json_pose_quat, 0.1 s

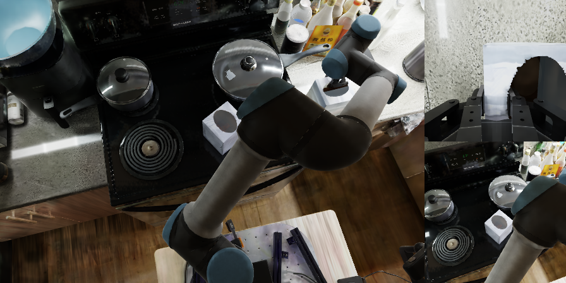R 442 -615 68, 0 0 -100, -99 15 0, 23. Camera 63 24 1038, 32 -14 -94, -39 -92 0
{"arm": {"position": [0.442, -0.615, 0.068], "rotation": [0.001, 0.651, -0.759, -0.001], "gripper": 0.023}}

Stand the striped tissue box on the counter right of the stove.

{"arm": {"rotation": [0.001, 0.650, -0.760, 0.000], "gripper": 0.040}}
